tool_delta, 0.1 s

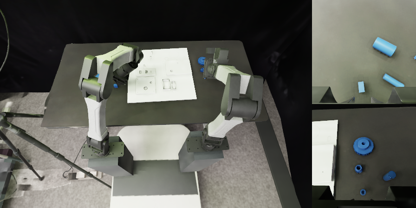R 281 772 577, 3 73 68, 100 0 -4, 29. L -208 777 541, -68 73 8, 8 -3 100, 30. Camera 830, -1 89 46, 100 1 0

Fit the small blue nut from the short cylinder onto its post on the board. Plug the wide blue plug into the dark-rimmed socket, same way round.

R497500518500499500499 L501499518510500491501
